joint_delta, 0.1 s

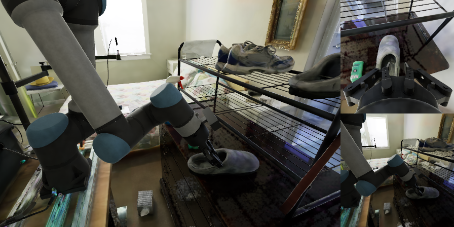R joints -220 -77 137 -182 -74 -24, 514 -165 88, 56 -11 -82, -19 -98 0, 42. Camera 268 -540 473, 22 87 -45, 97 -26 -3

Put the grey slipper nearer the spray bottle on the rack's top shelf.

R506530491477495505500
